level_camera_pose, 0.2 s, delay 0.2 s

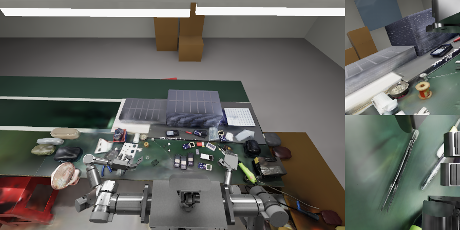R 436 1162 436, -3 97 23, -79 12 -60, 27, tips -59 -72 132, -65 -107 130, -40 -121 127, -6 -90 64. L -361 1101 452, 2 35 94, 100 -1 -1, 129, tips -62 47 147, -95 192 126, -74 219 119, -11 105 32. Camera 1220, 0 78 62, 100 1 0
R609790359497597523421512440027t500500500i500500500m500500500r500500500 L410775363502535594600499499129t500500500i500500500m500500500r500500500

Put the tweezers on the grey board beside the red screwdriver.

R616800360508598517418516446030i500501499
